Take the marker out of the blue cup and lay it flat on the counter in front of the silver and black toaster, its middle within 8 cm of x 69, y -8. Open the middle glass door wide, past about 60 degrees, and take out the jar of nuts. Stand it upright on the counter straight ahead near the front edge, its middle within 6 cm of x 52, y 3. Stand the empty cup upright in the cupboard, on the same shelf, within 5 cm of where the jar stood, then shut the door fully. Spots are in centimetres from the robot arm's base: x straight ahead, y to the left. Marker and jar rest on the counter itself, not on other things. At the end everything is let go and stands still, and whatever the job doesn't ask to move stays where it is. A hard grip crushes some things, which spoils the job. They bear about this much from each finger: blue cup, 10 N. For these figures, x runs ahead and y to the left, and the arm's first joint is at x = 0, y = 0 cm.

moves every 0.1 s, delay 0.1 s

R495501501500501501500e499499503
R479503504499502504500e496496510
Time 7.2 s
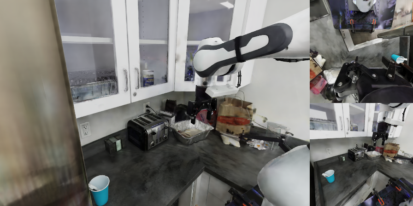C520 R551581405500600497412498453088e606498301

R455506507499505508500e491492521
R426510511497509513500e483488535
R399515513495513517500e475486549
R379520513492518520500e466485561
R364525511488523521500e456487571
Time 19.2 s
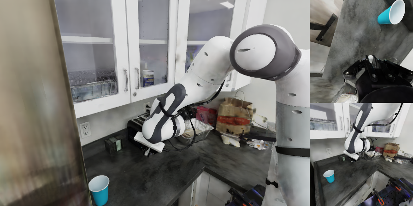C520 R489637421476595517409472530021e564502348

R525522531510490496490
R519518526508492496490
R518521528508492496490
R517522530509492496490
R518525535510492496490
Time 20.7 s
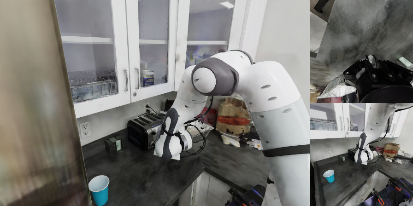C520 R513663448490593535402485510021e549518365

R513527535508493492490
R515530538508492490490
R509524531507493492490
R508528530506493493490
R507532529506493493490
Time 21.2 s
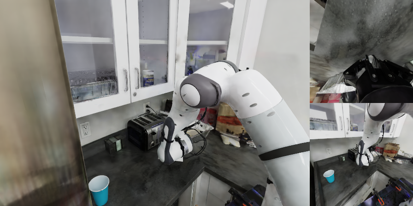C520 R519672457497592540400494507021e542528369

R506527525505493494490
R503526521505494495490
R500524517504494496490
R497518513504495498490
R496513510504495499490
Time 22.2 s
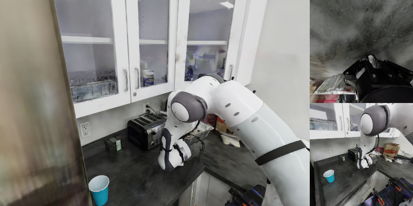C520 R522682463502591542400500503021e537539373

R497502505502496500522
R497502504502497500522
R498502503501498500514
R499502502500499500505
hold
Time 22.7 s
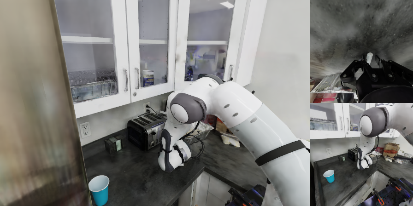C520 R521683464501590544400501500043e536540374

hold
hold
hold
hold
hold
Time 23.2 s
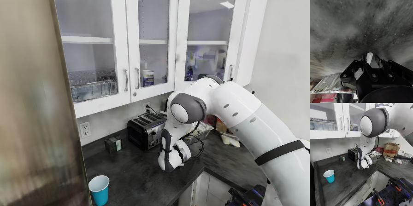C520 R521683465500590544400500500043e537541374

hold
R500495498
R500490497
R501479494500502501500
R501467491500503502500
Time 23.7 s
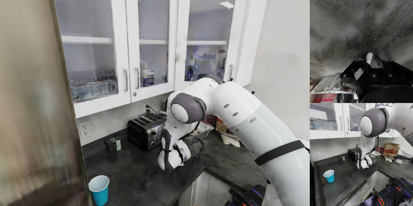C520 R521682465500590544400500500043e537539373

R503453484498506504540
R506443476497509506540
R509440470495512507540
R511442465493514509532
R511454466493513508523
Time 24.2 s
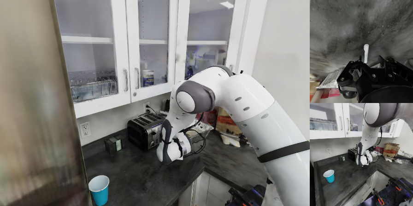C520 R520666464497589545401492509074e542528369

R510466469493511506514
R509480474494508504500
R507490480495506502500
R505496484496504501500
R504498487497504500500
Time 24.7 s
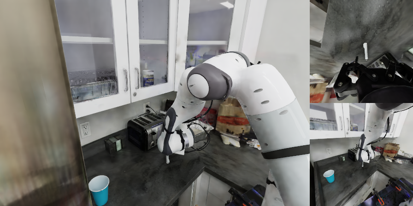C520 R522658459495590542402487516088e548519364

R503498488497504500500
R503497489497503500500
R502497490498502500500
R502497494
R502497497
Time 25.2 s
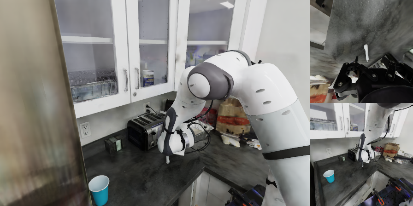C520 R522658456496591541403487519088e547518362

R501498499
hold
hold
hold
hold
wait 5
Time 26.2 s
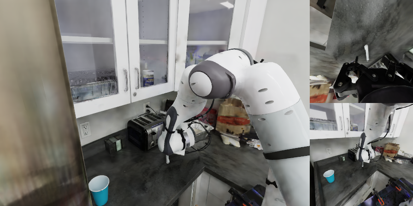C520 R523657456496591540403487519088e548517362

R500501501
R501501502
R499498502500502501500e501500501
R495489505501505505500e505495498
R488475508502510509500e510489493
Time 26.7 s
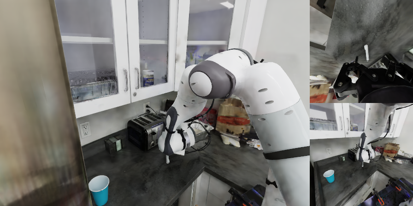C520 R523657456496591540403487520088e549516361

R479456511503515516500e517481487
R472437512503520522500e524473480
R467421510502525529500e532467474
R462409505500528534500e540464469
R461401499498530540500e548462466
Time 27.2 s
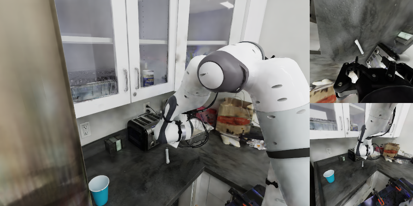C520 R514636461484587547418462542088e556509356

R462394493495532544500e555463463
R465390487491532548500e561465461
R467387480488531551500e567469460
R471387474485529554500e571474461
R476387469483527555500e574480462
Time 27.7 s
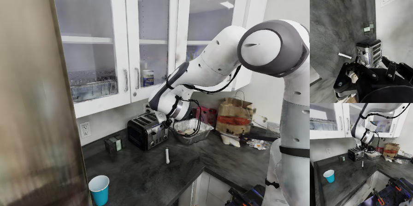C520 R500597459457573552474434571088e575498344

R480389466480524555500e575486464
R482393462478521555500e575493467
R487400460477517553500e572498471
R492408460477514550500e568503474
R496417462477510546500e563507478
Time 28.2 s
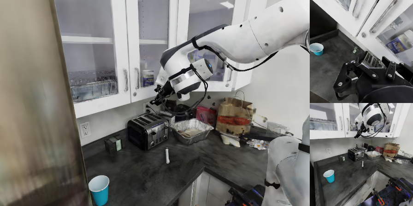C520 R494558448430548552534458584088e599494333

R498427465479508540500e556509482
R500439468481505534500e547510486
R501454473484503527500e537509490
R502472480488502519500e526507493
R502487486492501511500e516505496
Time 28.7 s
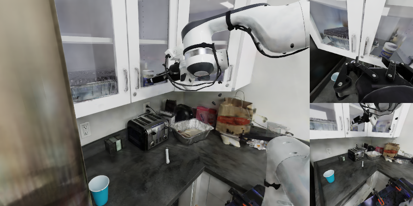C520 R494534439418528549550494587088e615496328

R500497491495501506500
R499502494496501503500
R498503496497501502500
R498502496498501502500
R499502497
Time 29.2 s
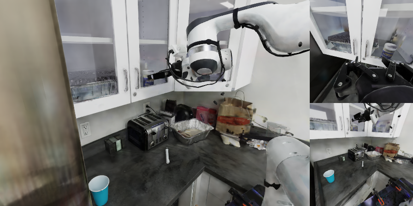C520 R494533437417526549550499586088e618497327

R499501498
hold
hold
hold
hold
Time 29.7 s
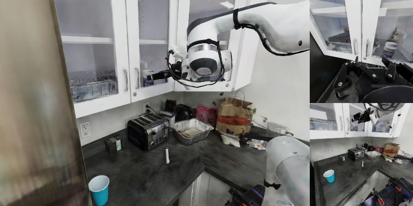C520 R494534436417526549551501586088e618497327

hold
R501498501
R501499501
hold
hold
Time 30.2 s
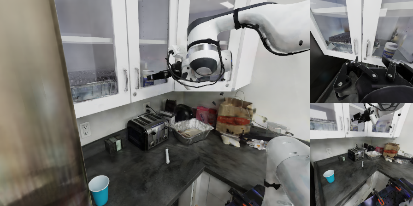C520 R494534436416525549550500586088e618497327

hold
R497501503500500500460
R494502505500500500460
R484505511500500500460
R474509517500500499461
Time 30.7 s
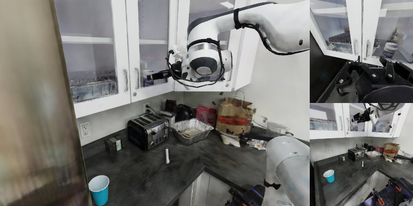C520 R494534436416525549551500586070e617497328

R462513523500500499471
R455516529500500499481
R463514526500500498491
R469513525
R474510523
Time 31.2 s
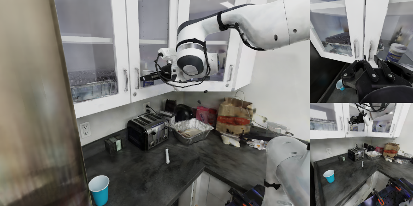C520 R483537441416526549550500586036e606494331

R480507518
R486505515
R491504512
R495503510
R497502508
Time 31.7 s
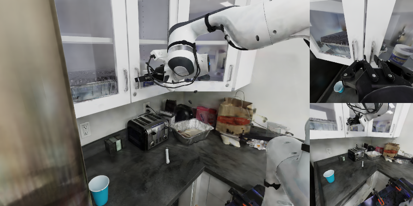C520 R477538444417527549551499586036e598494333

R498502507
R498503506
R498503506
R498504505500499501464
R499503504500500501464
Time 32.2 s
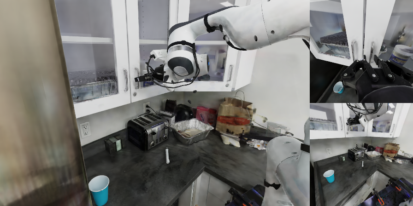C520 R477539445417526549550500586033e597494334

R499502502500500500467
R500500501500500500477
R500499499500500500487
R500499499500500500491
R500499499500500500491
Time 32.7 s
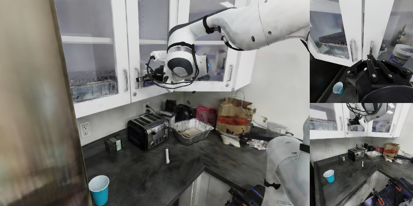C520 R477539446417526549551500586009e598494334

R500499499500500500491
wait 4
R502499497
R503499496
R509499491500499500491
R515499486500498500491
R527499477500495500491
R539499469500492500491
R545499465499491500491
R552499464499490501491
R556499464499490501491
R558499466499490501491
